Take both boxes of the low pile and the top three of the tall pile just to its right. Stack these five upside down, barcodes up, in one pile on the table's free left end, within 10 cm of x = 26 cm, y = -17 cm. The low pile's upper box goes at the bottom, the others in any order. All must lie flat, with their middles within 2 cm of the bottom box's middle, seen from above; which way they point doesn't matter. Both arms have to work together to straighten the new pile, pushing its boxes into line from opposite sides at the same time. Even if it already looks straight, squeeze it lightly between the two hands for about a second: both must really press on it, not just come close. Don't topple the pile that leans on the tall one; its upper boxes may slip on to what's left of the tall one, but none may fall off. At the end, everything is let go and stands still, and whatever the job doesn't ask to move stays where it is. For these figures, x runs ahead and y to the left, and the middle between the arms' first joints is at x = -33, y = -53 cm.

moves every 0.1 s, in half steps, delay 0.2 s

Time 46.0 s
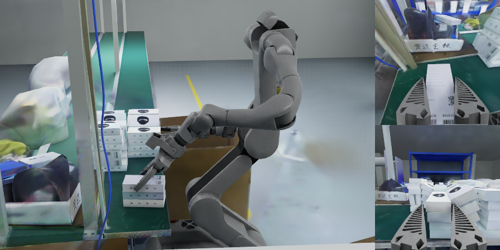C520 R464695754401503489489499599088e617644768 L450704635433574502502499600093e578608599

R500500500500500500460 L502500502500500500526
R500500500500500500460 L502500500500500500505
R500500500500500500460
hold
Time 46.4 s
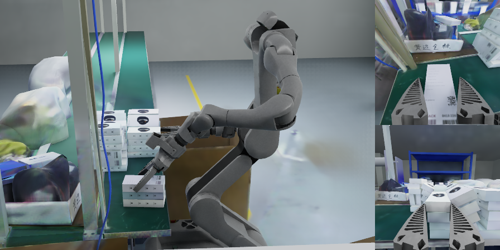C520 R464695754401503489489499599076e617644768 L449704635433574502502500600118e578608599

hold
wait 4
R511492493498494500490 L500470500506498501500
R524482485498486500490 L500440502512496503500
R524484487498486500490 L504452500510498503500
